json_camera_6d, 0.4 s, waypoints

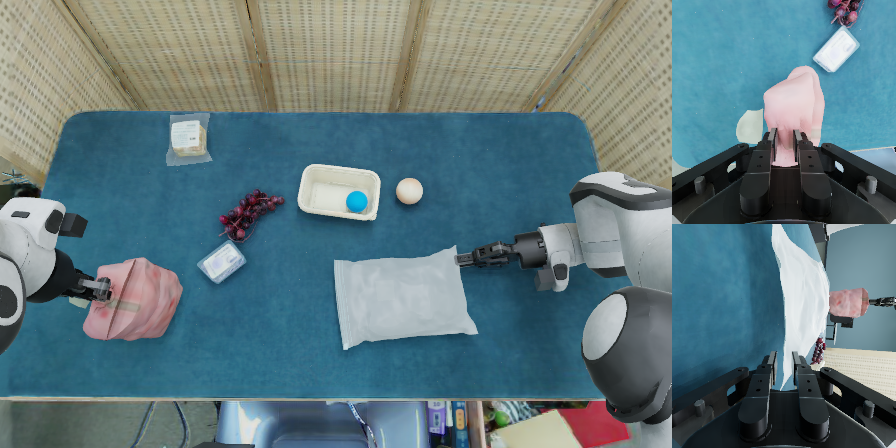R 280 80 846, -93 19 32, -37 -32 -87, 17. L -393 113 629, 2 38 92, 99 9 -6, 17. Camera 860, 1 -37 -93
{"right": {"position": [0.280, 0.080, 0.846], "rotation": [0.061, 0.927, -0.369, -0.367, -0.323, -0.872], "gripper": 0.017}, "left": {"position": [-0.393, 0.113, 0.629], "rotation": [0.102, -0.921, 0.376, 0.995, 0.088, -0.056], "gripper": 0.017}}

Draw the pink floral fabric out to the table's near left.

{"right": {"position": [0.280, 0.080, 0.844], "rotation": [0.061, 0.928, -0.368, -0.373, -0.321, -0.871], "gripper": 0.000}, "left": {"position": [-0.449, 0.132, 0.715], "rotation": [0.143, -0.920, 0.366, 0.990, 0.137, -0.042], "gripper": 0.000}}
